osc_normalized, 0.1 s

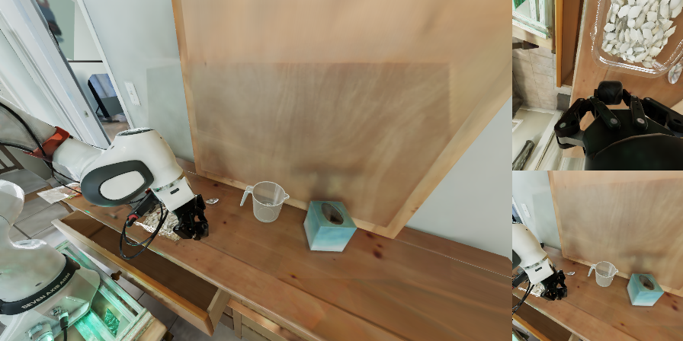R 299 -278 65, 10 -25 -96, 93 36 0, 57. Camera 77 -567 536, 75 34 -57, 45 -89 5

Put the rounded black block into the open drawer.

[0.001, -0.002, -0.007, 0.000, 0.000, 0.000, 0.62]
